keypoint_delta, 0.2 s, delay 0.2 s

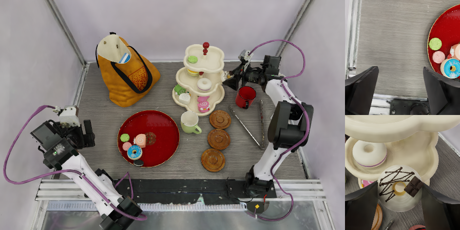R 247 768 642, -82 29 50, 52 2 85, 60. L -364 747 341, -6 64 76, 100 0 8, 71. Camera 961, -2 87 50, 100 2 0

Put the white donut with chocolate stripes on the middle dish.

R489508555497484486469483471 L500500500505500501496500500
